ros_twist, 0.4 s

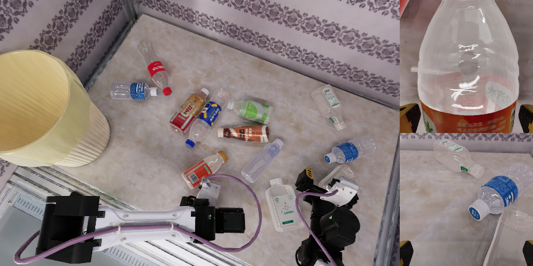R 387 -302 93, 93 -2 -37, -1 -100 3, 93. L 151 -7 25, 9 2 -100, 14 -99 -1, 83. Camera 161 6 773, 28 13 -95, 41 -91 0

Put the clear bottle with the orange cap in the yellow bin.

right_twist: {linear: {x: 0.000, y: 0.000, z: 0.000}, angular: {x: 0.00, y: 0.00, z: 0.00}}
right_gripper: {position: 0.093}
left_twist: {linear: {x: 0.000, y: 0.000, z: 0.000}, angular: {x: 0.00, y: 0.00, z: 0.00}}
left_gripper: {position: 0.022}
